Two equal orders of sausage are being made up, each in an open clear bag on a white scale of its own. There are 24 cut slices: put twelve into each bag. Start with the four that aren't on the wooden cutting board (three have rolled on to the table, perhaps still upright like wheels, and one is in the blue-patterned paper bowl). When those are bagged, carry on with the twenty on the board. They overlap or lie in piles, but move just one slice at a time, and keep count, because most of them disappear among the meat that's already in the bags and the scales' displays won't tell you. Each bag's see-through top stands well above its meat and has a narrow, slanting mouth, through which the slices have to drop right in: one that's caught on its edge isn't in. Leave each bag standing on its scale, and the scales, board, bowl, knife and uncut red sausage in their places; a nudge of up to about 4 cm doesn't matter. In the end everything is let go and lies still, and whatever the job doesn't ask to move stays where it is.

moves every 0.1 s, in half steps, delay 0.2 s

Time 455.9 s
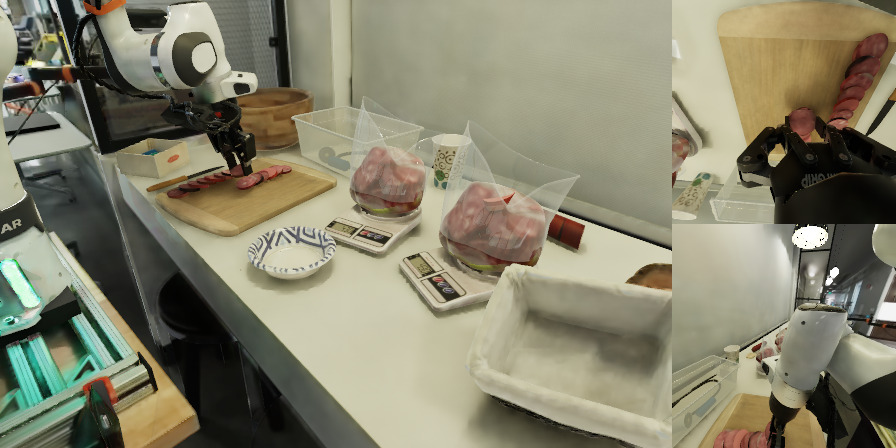C528 R443589478512598514423500564050e404439406

R520476473
R505492489
hold
R497502502
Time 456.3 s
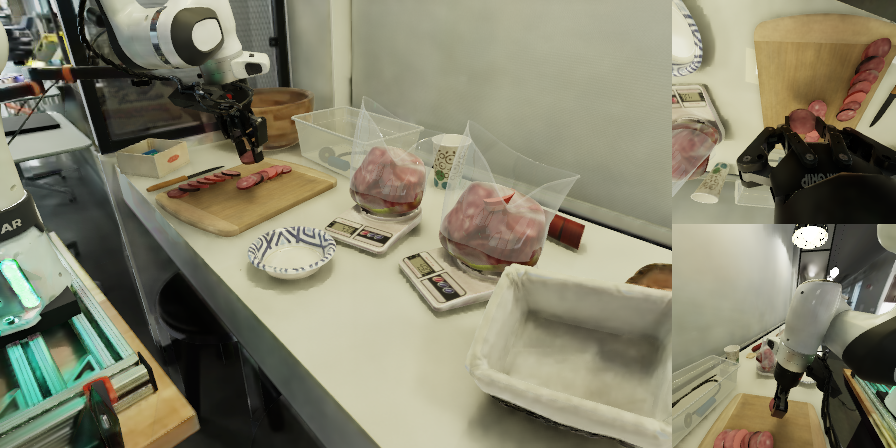C528 R450581472513598515423500564050e403434396

hold
R504502502
R504502502
R504502502
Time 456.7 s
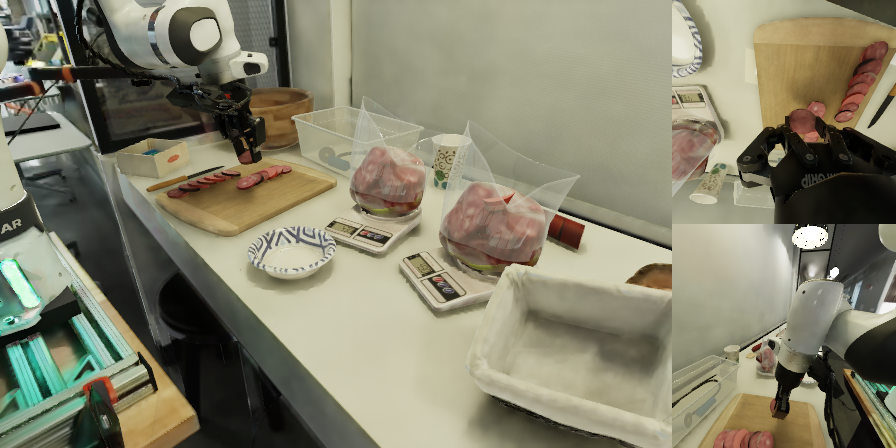C528 R449581471512598515423500563050e403434396

R502502503
R502502503
R502502503
R502502503
R502502503
R502502503
R502502503
R502502503
R502502503
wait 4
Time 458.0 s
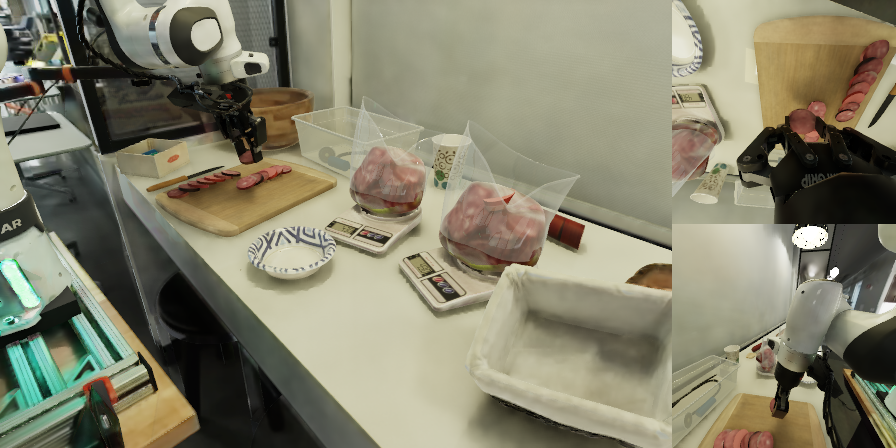C528 R450581472512598515423500563050e403434396

hold
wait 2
R535478456
R568458413498498501490
R607434363498496501490
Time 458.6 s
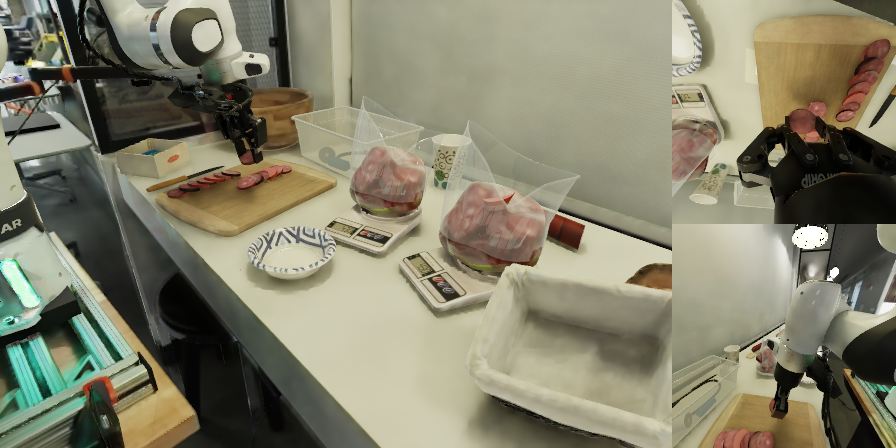C528 R450581472512598515423500563050e404434396

R623412330498494501490
R617404327497492502490
R606406337497490502490
R598412358495488503490
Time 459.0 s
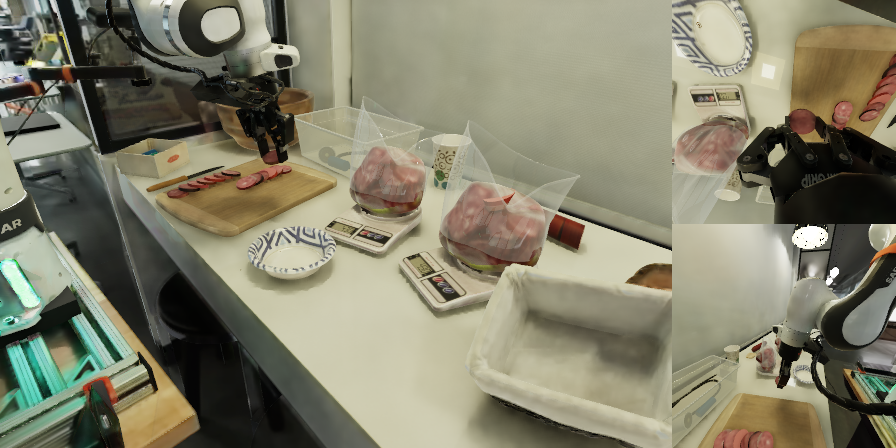C528 R468575455511599512422501562050e404431387

R599420374496486505490
R610424386495486506490
R622426392495486506490
R632428399493486505490
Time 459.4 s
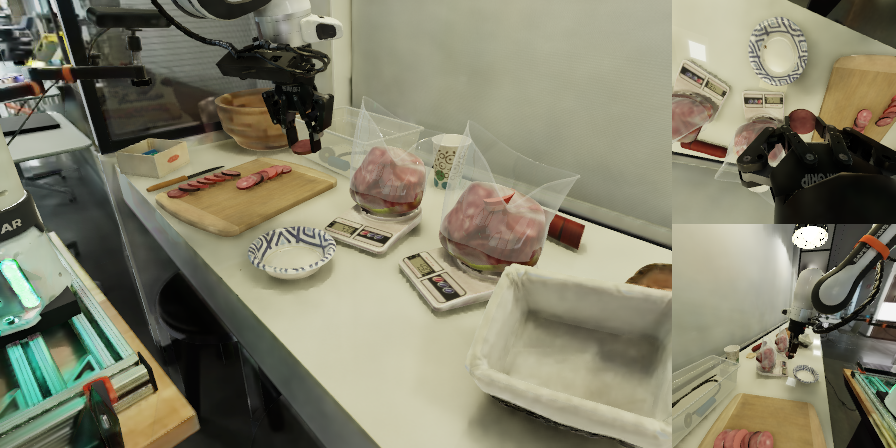C528 R485563432508599509418501557050e401428375

R640432404493486505490
R647438411492486506490
R654444413489486505490
R663448419489488505490
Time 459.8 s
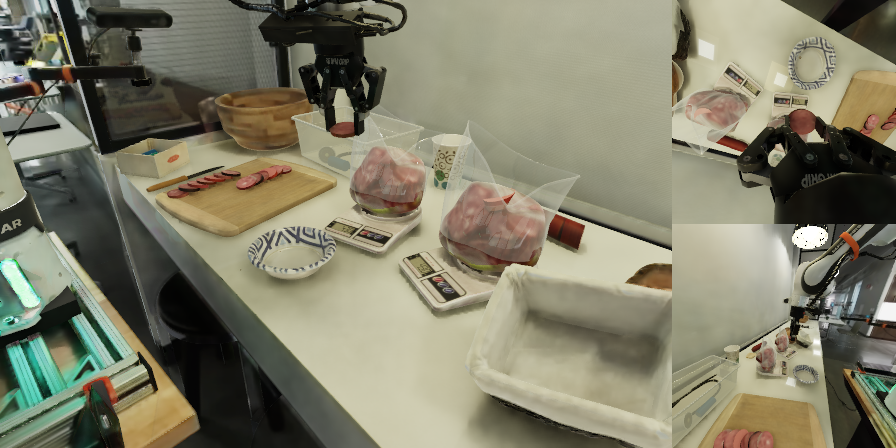C528 R504550416505600507414500551050e404429373

R670452422489488505490
R679464425489490505490
R686474427489490505490
R691504431491494504490
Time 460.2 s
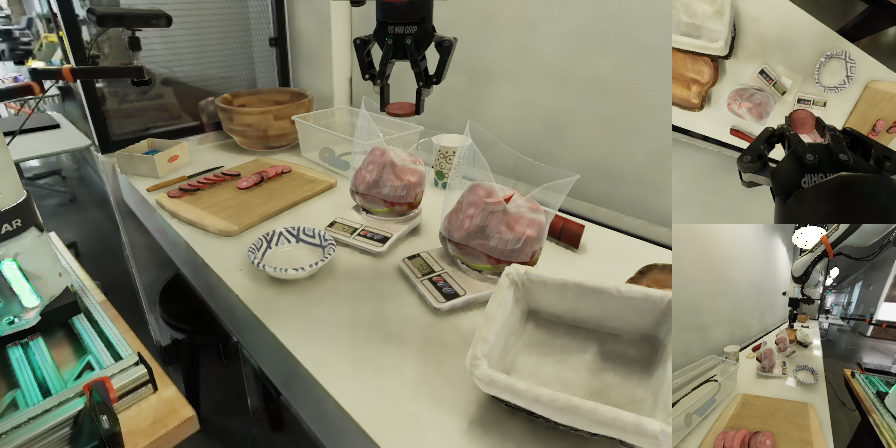C528 R525540403502600504411500545050e414432377

R696530435492496503490
R680568446493498500490
R665594457493498500490
R618610476493500500490
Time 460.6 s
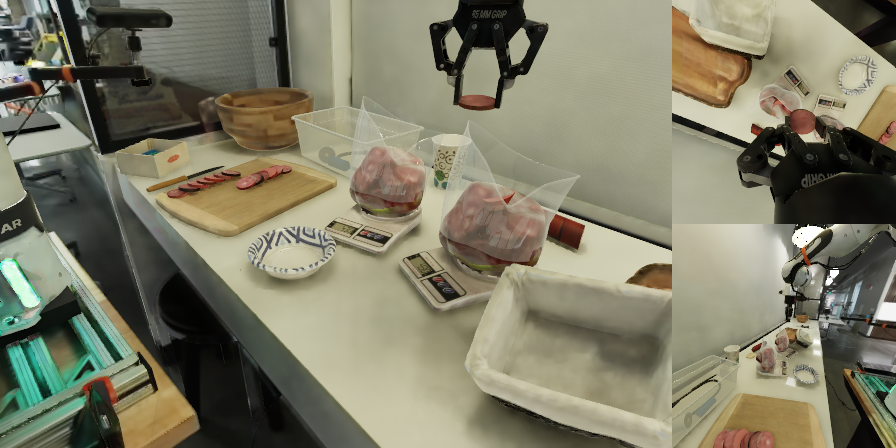C528 R548538392500600503409499542050e432443382

R577612492
R535590505
R511566512
R507524510500500493490
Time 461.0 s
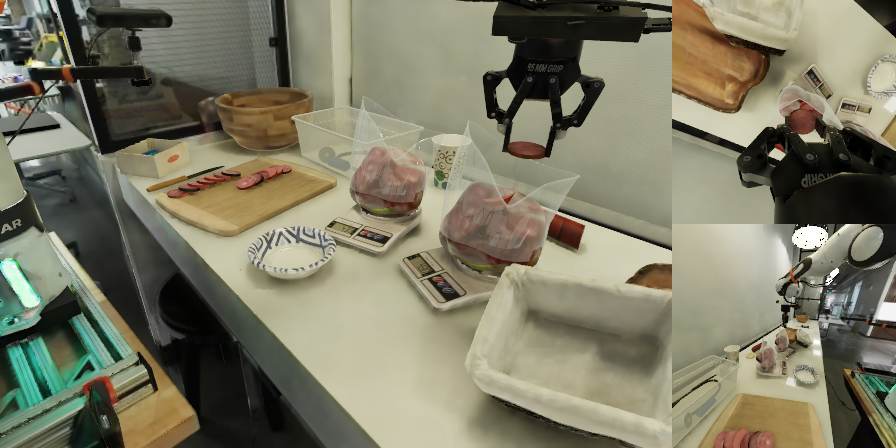C528 R562553387498600501409498541050e447457385

R508492504500502493490
R507482500500502493514
R508484497499502491512
R506486498500502493512
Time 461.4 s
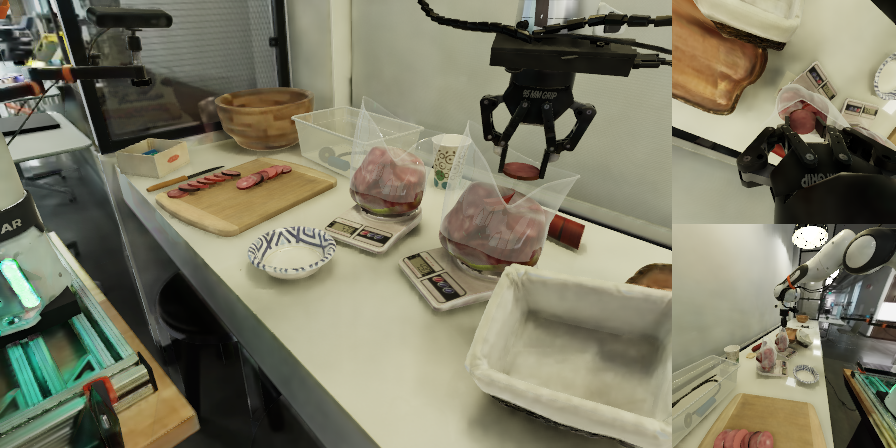C528 R562561389496600500409497540050e449461386

R505490497500502493500
R505492497498502494500
R505492497498502494500
R502494496498502494500
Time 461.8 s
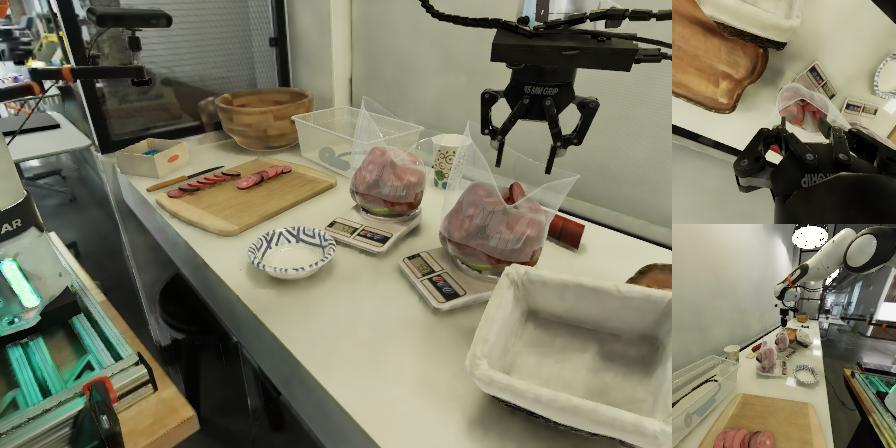C528 R563560389497600500409497540062e449460386

R499496496
R495498496
R495500496
R496500498
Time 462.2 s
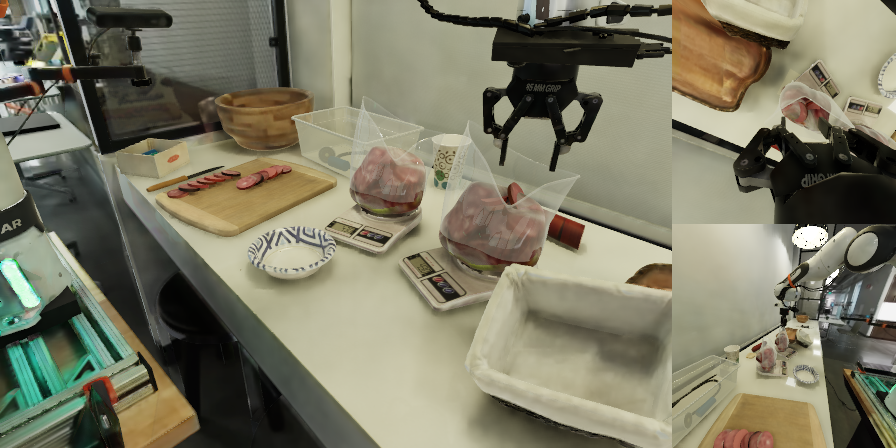C528 R564559389500600500409500540062e449460386

hold
hold
hold
hold
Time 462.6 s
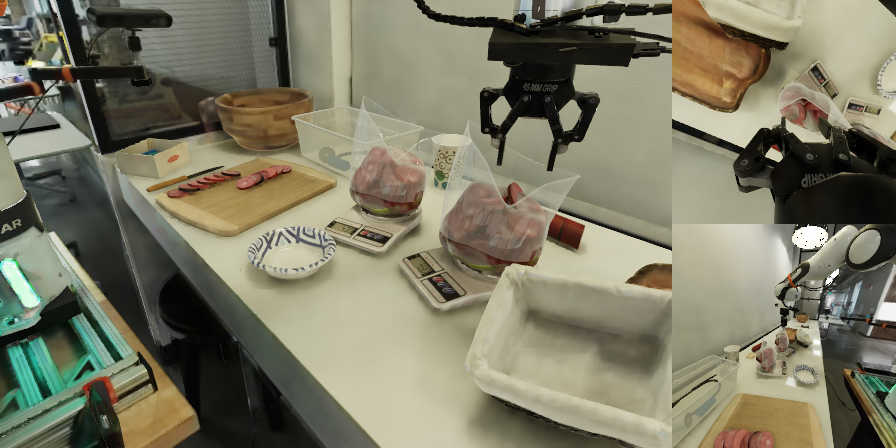C528 R563559389500600500409500541062e448459386

R498452501
R493402505
R464372525
R435360546
R382398586
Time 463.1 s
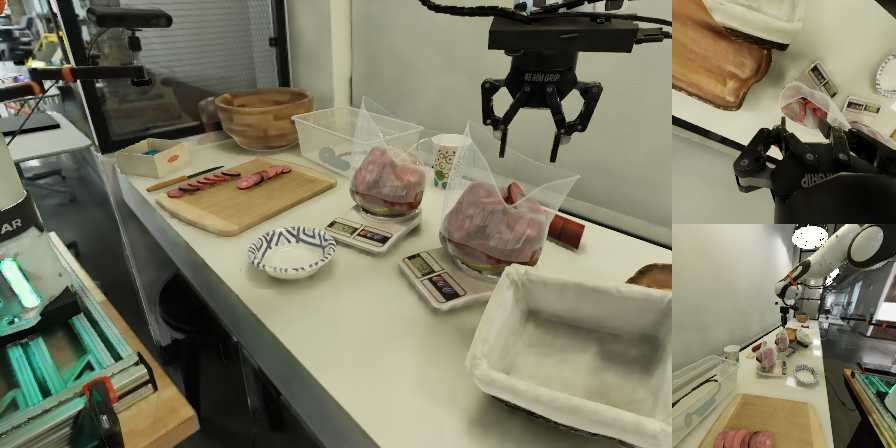C528 R563553389502600500409501541062e445456386

R335446614
R311496624502502506500
R308526621502504503500
R321544607504506499500
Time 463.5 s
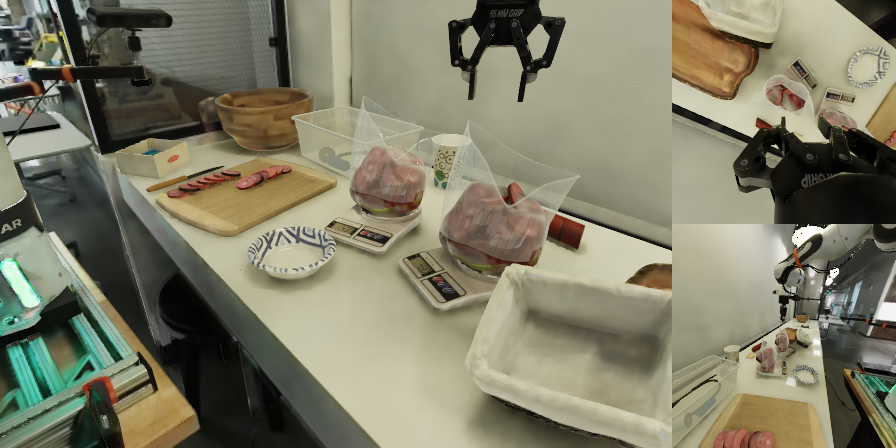C528 R554538400502600500409502541062e435446386

R331550597505508497500
R340554593507510495500
R349554592508510494500
R352552592508512494500
